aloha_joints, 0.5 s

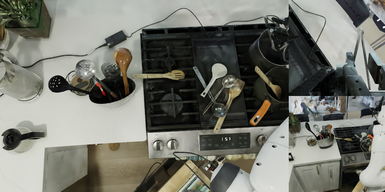R joints -51 33 -38 -64 78 106 63, 393 -721 348, 84 -18 -52, 12 -86 49, 21. Camera 422 -114 942, 16 -15 -98, -69 -73 0
[-0.881, 0.574, -0.656, -1.123, 1.362, 1.854, 1.106, 0.24]

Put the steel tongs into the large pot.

[-0.943, 0.643, -0.636, -1.024, 1.411, 1.860, 1.163, 0.00]
